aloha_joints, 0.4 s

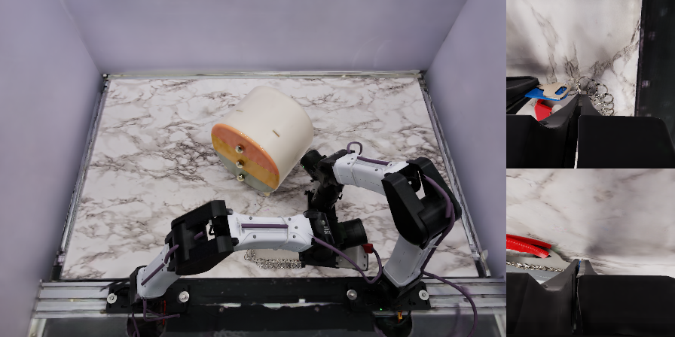R joints 30 102 56 -51 -17 37, 161 -124 20, -27 20 -94, -16 -97 -16, 3. L joints -79 122 92 -46 -2 20, 101 -110 28, 9 -22 -97, -98 14 -12, 3. Camera -164 38 965, 49 0 -87, -1 -100 0
[-1.385, 2.133, 1.604, -0.811, -0.034, 0.346, 0.04, 0.526, 1.780, 0.974, -0.892, -0.304, 0.648, 0.04]

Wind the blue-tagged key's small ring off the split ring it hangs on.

[-1.385, 2.133, 1.604, -0.811, -0.031, 0.346, 0.00, 0.525, 1.786, 0.970, -0.885, -0.302, 0.648, 0.00]
